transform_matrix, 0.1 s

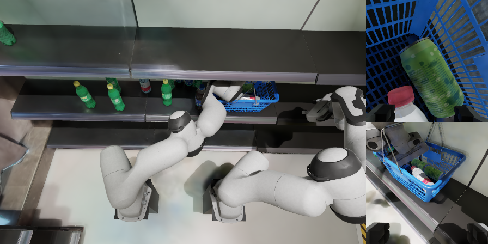R 374 -649 286, 51 46 -73, 67 -74 0, 78. L 634 -313 91, 40 -5 -91, 80 -47 38, 57. Camera -191 -4 1159, 47 0 -88, 1 -100 1
right matrix: 0.546 0.668 0.506 0.374 0.488 -0.745 0.455 -0.649 0.680 -0.002 -0.733 0.286; gripper: 0.078
left matrix: 0.448 0.798 0.404 0.634 0.882 -0.469 -0.051 -0.313 0.149 0.379 -0.913 0.091; gripper: 0.057

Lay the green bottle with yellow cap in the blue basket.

right matrix: 0.547 0.667 0.506 0.374 0.489 -0.745 0.455 -0.649 0.680 -0.001 -0.733 0.286
left matrix: 0.432 0.736 0.522 0.639 0.875 -0.482 -0.044 -0.305 0.219 0.476 -0.852 0.112; gripper: 0.056
